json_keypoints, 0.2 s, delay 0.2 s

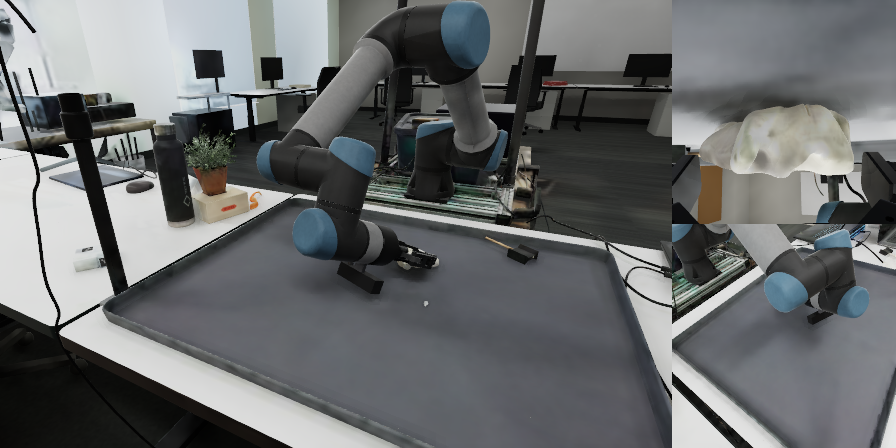R 497 79 34, -83 36 -42, -40 -92 0, 85. Camera 1185 238 398, -82 -41 -40, -44 90 -1
{"arm": {"points": [596.6, 35.9, 85.1, 517.9, 127.3, 34.2, 476.1, 31.1, 34.2]}}

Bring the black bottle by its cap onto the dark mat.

{"arm": {"points": [610.6, 21.2, 115.9, 532.6, 112.3, 63.3, 490.6, 16.1, 63.7]}}
